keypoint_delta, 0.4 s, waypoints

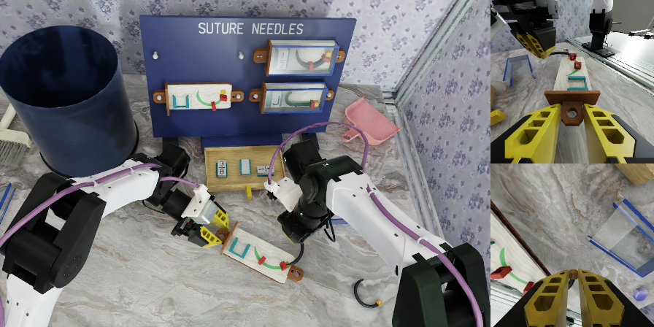R 195 767 300, -1 100 0, 77 0 64, 11. L 31 785 294, 85 32 -42, -44 -1 -90, 28. Camera 841, 9 85 51, 99 -11 0

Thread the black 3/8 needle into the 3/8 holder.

R500501501513500505496500491 L500500500506500513494500488
